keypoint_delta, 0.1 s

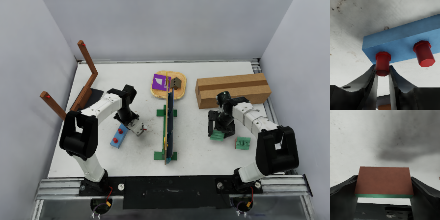R 235 902 394, -9 99 10, 99 10 -12, 64. L -228 909 474, -1 100 -2, -65 -2 -76, 17. Camera 959, -2 86 51, 100 2 0

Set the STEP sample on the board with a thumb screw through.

R486479459478467532391477570 L501466503516501515493499491
